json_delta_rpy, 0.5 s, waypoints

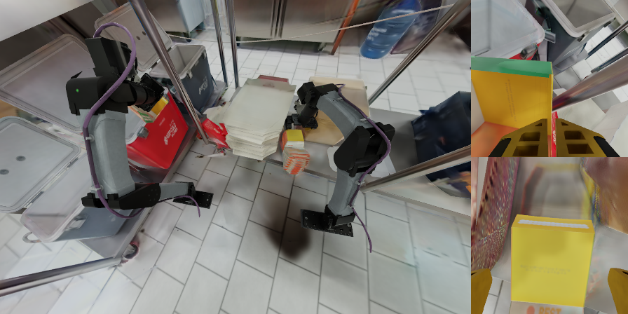R 424 -175 136, 15 6 -99, 16 -99 -3, 92. L 280 401 429, 75 33 -57, 61 -68 41, 2. Camera -84 9 716, 45 17 -88, 18 -98 -10

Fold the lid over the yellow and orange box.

{"right": {"position": {"x": -8.5, "y": 0.3, "z": 0.6}, "rotation": {"roll": 1.1, "pitch": 2.7, "yaw": -1.5}, "grip": 1.00}, "left": {"position": {"x": 10.6, "y": 76.1, "z": -12.8}, "rotation": {"roll": 11.0, "pitch": 11.0, "yaw": 22.5}, "grip": 0.00}}
